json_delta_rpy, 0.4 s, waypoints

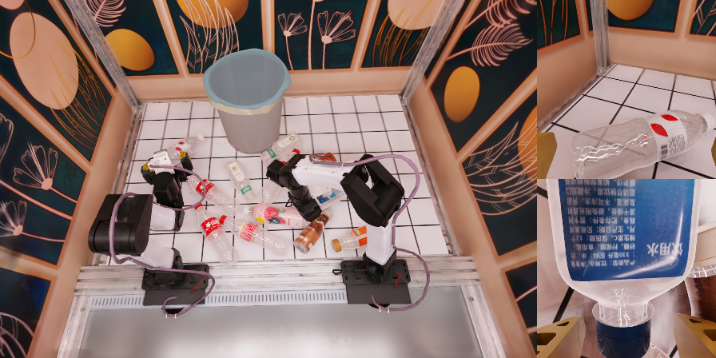R 210 -114 30, -3 -26 -97, -87 -47 15, 55. L 356 349 139, 94 32 -13, 32 -95 2, 98. Camera -188 -1 952, 49 1 -87, -2 -100 -3

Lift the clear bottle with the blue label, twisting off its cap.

{"right": {"position": {"x": 1.3, "y": -0.1, "z": -1.6}, "rotation": {"roll": 0.1, "pitch": -0.2, "yaw": 0.2}}, "left": {"position": {"x": 0.0, "y": 0.0, "z": 0.1}}}
